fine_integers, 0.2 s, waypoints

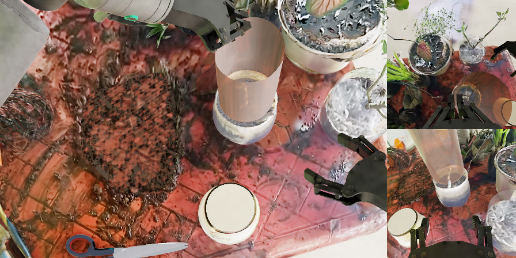R 316 -210 138, 69 61 -39, 60 -78 -17, 72. L 465 -101 295, 7 -70 -71, -100 -7 -4, 5. Camera 158 -16 856, 30 -1 -95, -14 -99 -3
31610,-21012,13811,-21908,-6072,-13569,7237,46532,-10128,29537,18337,-17403,7845,506

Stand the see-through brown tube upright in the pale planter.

31609,-20991,13810,-21908,-6067,-13567,7240,46931,-10495,29228,18447,-17441,7621,0
